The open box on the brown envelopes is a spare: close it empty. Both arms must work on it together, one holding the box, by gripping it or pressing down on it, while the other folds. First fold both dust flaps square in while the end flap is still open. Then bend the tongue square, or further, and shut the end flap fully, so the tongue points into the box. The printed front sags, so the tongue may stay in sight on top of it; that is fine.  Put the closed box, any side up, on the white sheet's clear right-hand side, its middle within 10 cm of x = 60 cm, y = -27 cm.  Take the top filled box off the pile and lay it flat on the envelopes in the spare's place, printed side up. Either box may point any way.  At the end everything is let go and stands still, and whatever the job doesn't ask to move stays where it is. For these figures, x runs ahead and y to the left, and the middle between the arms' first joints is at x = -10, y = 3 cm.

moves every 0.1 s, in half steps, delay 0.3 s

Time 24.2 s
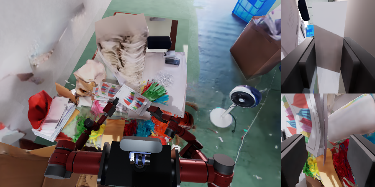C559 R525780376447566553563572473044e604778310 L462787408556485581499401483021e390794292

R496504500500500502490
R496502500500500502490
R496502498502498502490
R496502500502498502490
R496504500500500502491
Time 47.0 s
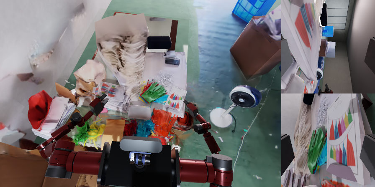C559 R610810410466537586543588480072e640784281 L436788412555510583505400508078e351768307

R504486498500500500506 Le506508494
R504484498500500500506 Le506508494
R502484498
R502484498
R504486498
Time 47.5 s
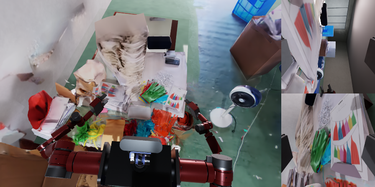C559 R611805409465537586543588480077e641784280 L436788412555510583505400508078e351769306

R504488500
R502488500
R502488498
R502490498
R502492500
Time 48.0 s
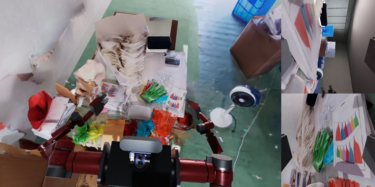C559 R612802408465537586543588480078e642784280 L436788412555509583505400508078e351769306

R502494500
R502492500
R502494500
R502494500
R502494500
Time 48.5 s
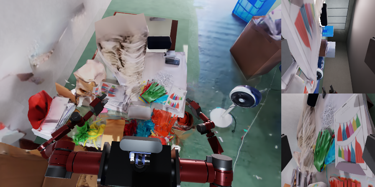C559 R612800408465537586543588480078e643783280 L436788412555510583505400508078e351769306

R500494500
R500494498
R502494498
R502496500
R502496500
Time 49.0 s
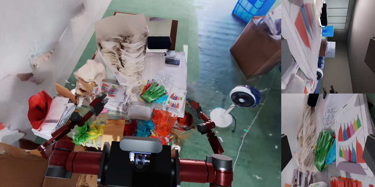C559 R612798408466537586543588480078e643783280 L436788412555510583505400508078e351769306

R500496500
R500496500
R502494500
R502494500
Le506508496
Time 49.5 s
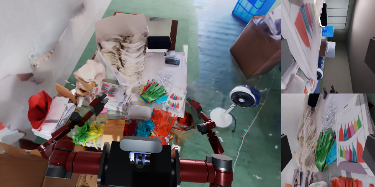C559 R613797408466537586543588480078e643783280 L436788412555510583505400508078e351769306

Le506508496
hold
hold
hold
hold
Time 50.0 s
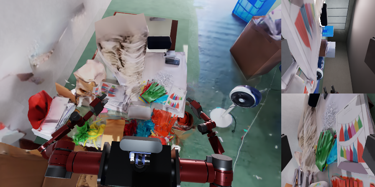C559 R613796407465537586543588480078e644783280 L436788412555510583505400508078e352770305

hold
hold
hold
L516504497e508510501
L551514486500502494500e534534495
